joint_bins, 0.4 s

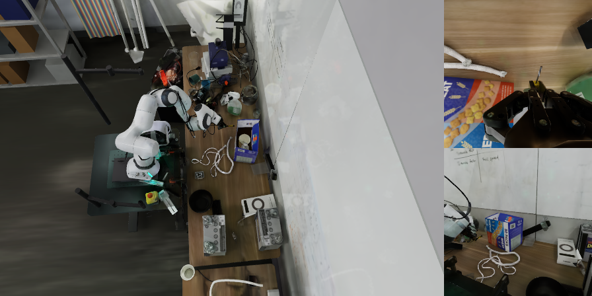R joints 72 69 -35 -109 -12 193 76, 533 387 79, 54 3 -84, 0 100 4, 12. Camera 450 -806 2053, 2 45 -89, 100 -7 -1

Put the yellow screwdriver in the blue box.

50 52 204 118 142 56 91 0
